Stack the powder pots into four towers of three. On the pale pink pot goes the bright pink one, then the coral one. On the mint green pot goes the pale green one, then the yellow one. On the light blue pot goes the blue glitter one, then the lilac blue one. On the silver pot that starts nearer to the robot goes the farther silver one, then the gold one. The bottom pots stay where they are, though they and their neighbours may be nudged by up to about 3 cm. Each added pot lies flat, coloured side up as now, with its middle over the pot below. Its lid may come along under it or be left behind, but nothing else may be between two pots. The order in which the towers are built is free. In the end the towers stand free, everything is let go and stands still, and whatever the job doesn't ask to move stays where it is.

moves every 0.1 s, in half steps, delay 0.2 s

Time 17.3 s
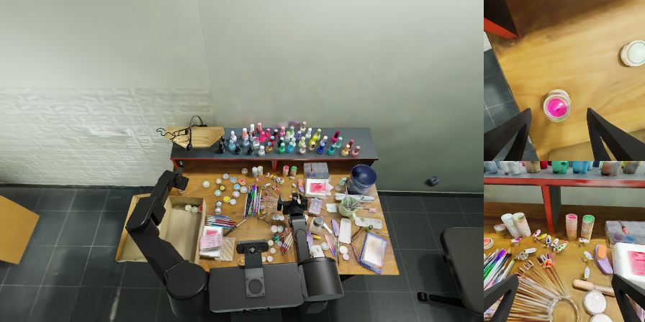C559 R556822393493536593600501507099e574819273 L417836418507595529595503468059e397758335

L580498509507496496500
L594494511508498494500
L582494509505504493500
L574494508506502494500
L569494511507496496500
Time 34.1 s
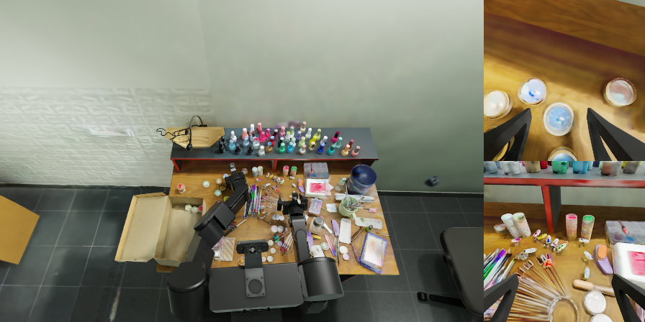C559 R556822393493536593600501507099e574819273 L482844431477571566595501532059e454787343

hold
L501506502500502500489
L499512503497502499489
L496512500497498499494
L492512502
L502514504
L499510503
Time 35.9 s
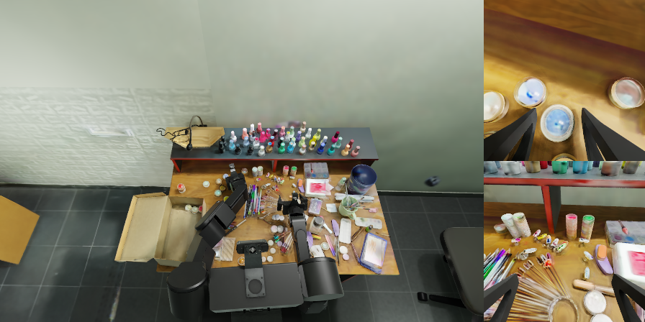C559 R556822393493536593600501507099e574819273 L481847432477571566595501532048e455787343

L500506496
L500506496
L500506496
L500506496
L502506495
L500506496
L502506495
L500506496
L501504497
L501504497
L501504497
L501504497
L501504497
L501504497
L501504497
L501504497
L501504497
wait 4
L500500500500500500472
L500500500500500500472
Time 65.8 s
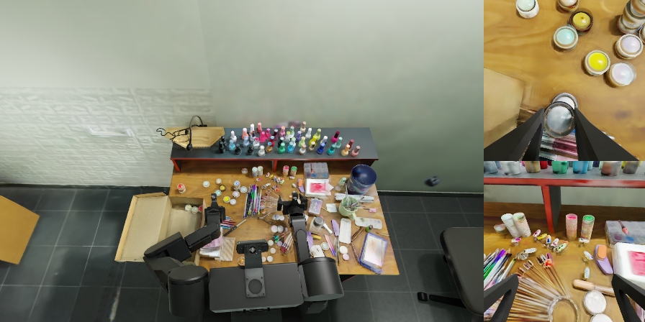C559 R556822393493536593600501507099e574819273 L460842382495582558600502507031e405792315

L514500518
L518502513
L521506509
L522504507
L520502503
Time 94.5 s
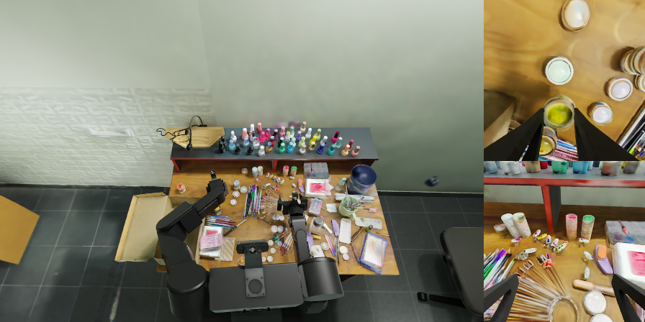C559 R556822393493536593600501507099e574819273 L464835401496598518597500525031e417777340

L484490520
L491488521
L497490524
L501490527
L502486521e505480513
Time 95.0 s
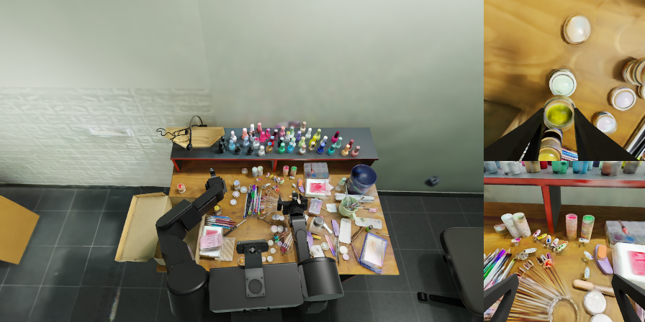C559 R556822393493536593600501507099e574819273 L461836404494598519597501524031e418775341

L502482517e499480512
L494478519505502502490
L494482514
L493482513
L493484513
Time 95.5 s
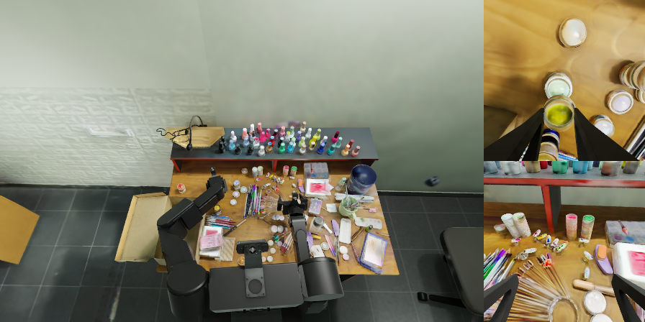C559 R556822393493536593600501507099e574819273 L462837405495598519597500524031e419774342

L495484512
L497490506
hold
hold
hold
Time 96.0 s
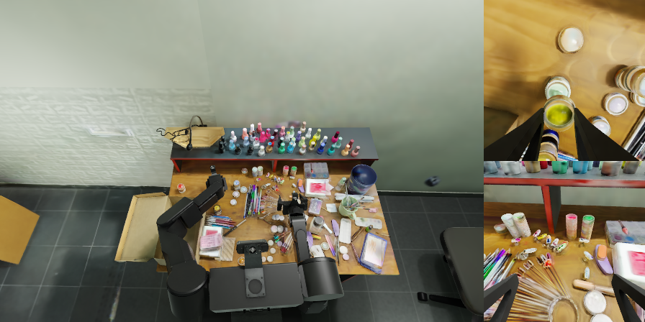C559 R556822393493536593600501507099e574819273 L462835406495598520597500523031e419773343

hold
L494500510
L489502517
L487502518
L492508511
L498514505
L499516503
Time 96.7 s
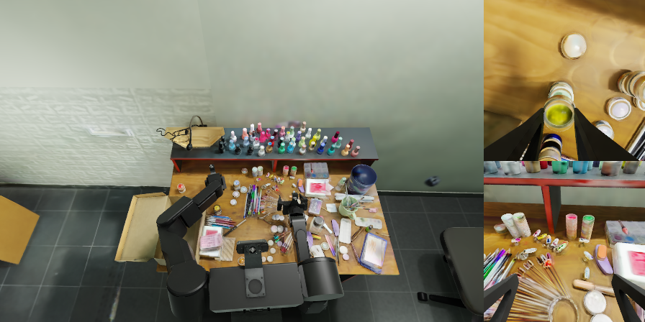C559 R556822393493536593600501507099e574819273 L460835409494598521597501523031e419773343

L504520498
L509522495
L512520493
L515518490
L514518488
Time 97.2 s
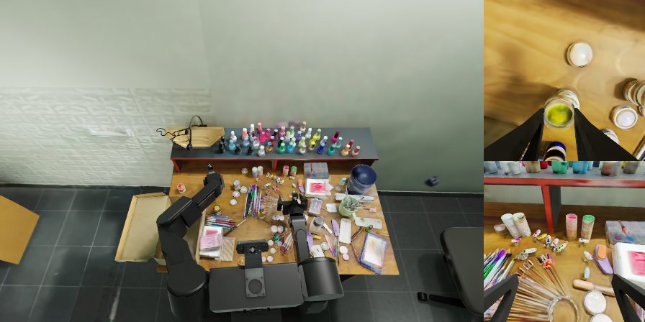C559 R556822393493536593600501507099e574819273 L458836411493597522597501524031e419773343

L514518488
L514518488
L512518489
L511514492
L505506497
L500500500
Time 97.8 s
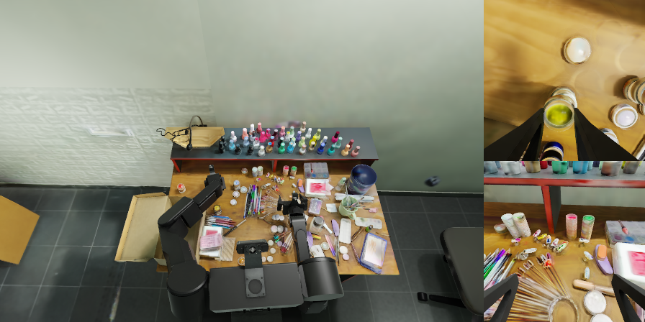C559 R556822393493536593600501507099e574819273 L460838409494598521597501524031e420774343

hold
hold
L496498500500500500529
L491494500500500500529
L488474504500500500521
L486454508
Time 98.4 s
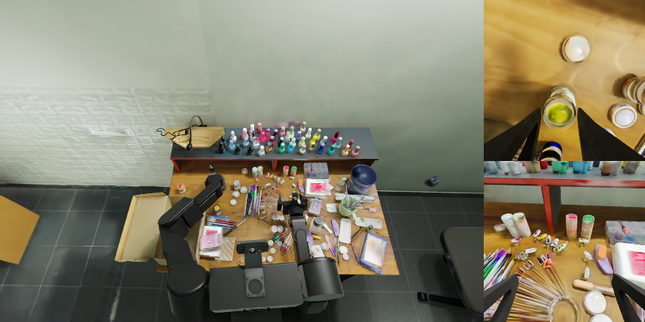C559 R556822393493536593600501507099e574819273 L460838409495598521597500524056e420773343

L493434508
L494418510506500503500
L496422509506502503500
L495432507506504503500
L487454509506504503500
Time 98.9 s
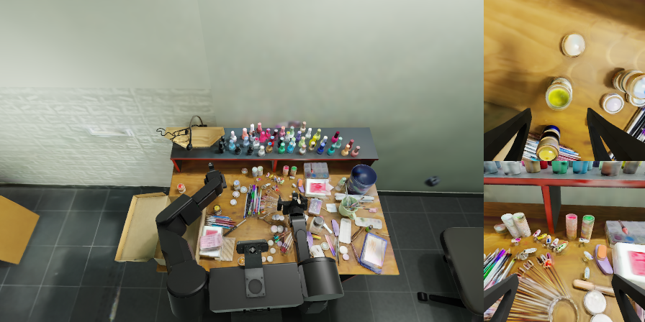C559 R556822393493536593600501507099e574819273 L462828408496598517597499525059e418769344

L482472509506502503500e482470505
L483484507505500504500e487476505
L484480508506502506500
L485480510506502503500
L486482508505502504500
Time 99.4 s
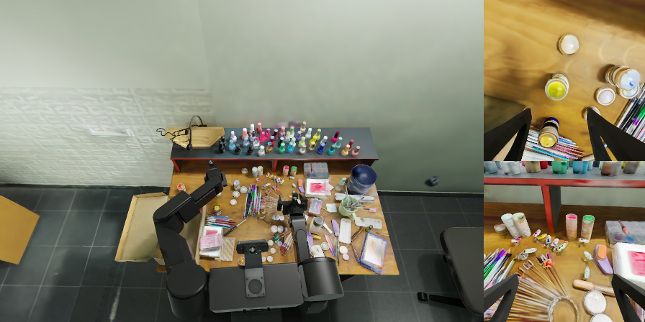C559 R556822393493536593600501507099e574819273 L462825408496598518597499524059e417765346

L487488505
L496492505
hold
hold
hold
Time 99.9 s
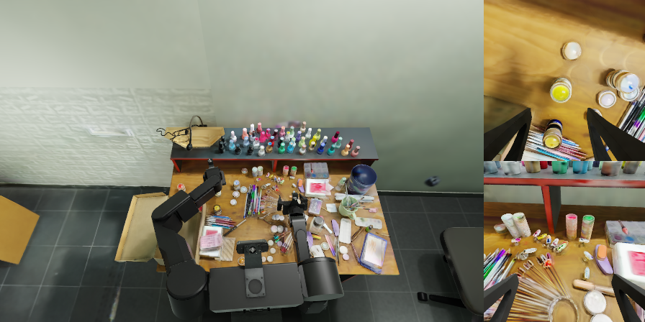C559 R556822393493536593600501507099e574819273 L460822409494598520597501523059e416764346

hold
hold
hold
hold
hold
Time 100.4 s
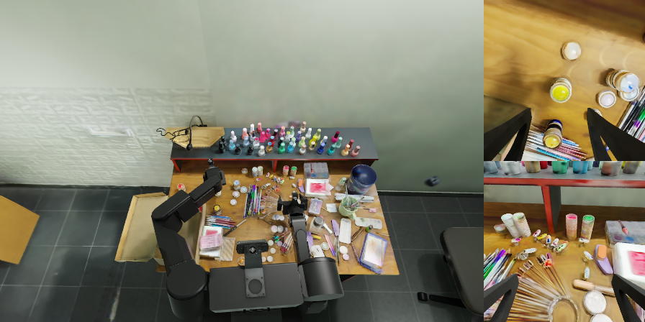C559 R556822393493536593600501507099e574819273 L461822409494598520597501523059e416764346

hold
hold
hold
hold
hold
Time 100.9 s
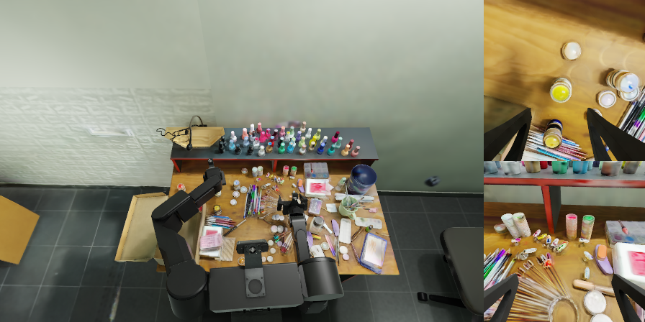C559 R556822393493536593600501507099e574819273 L461822409494598520597501523059e416764346

done
